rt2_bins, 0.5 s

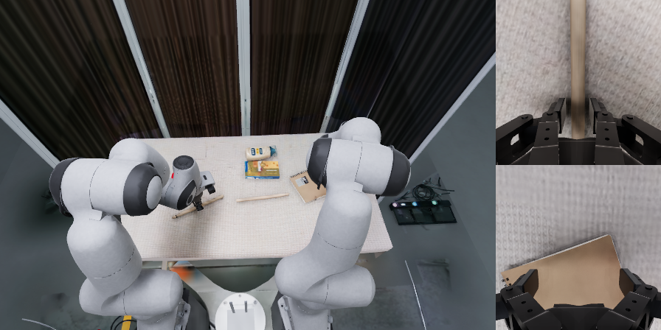R 497 -472 51, 0 -9 -100, -100 -1 0, 85. L 396 146 21, 0 0 -100, -92 -39 0, 26. Camera -159 -43 1137, 56 -3 -83, -5 -100 0

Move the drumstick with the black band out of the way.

0 128 128 128 128 128 128 0 128 129 142 128 128 128 255
